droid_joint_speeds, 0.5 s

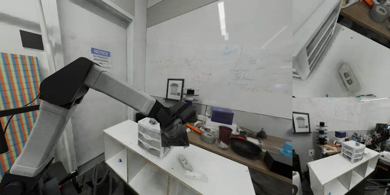R joints -37 117 87 -23 -34 -56, 443 -254 140, 74 14 -66, 40 -88 26, 58. Camera 49 -395 444, 75 63 -19, 64 -77 2

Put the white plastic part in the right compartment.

[-0.05, 0.88, 1.47, -0.59, -0.04, -0.45, 0.21]
